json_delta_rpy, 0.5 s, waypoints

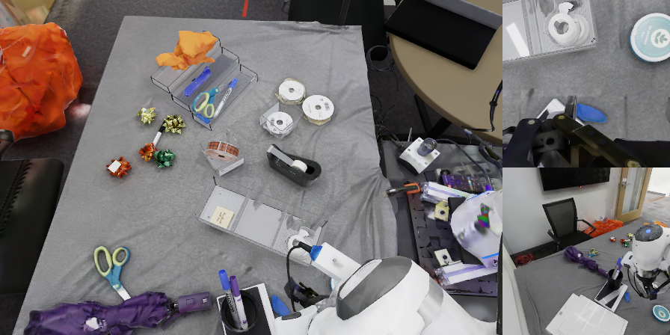R 425 196 151, -4 -32 -95, -86 50 -13, 87. Camera 555 261 852, 3 -45 -89, -100 -6 0

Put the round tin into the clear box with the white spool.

{"arm": {"position": {"x": -98.6, "y": -48.7, "z": -76.9}, "rotation": {"roll": 18.6, "pitch": -2.2, "yaw": -20.7}, "grip": 1.00}}
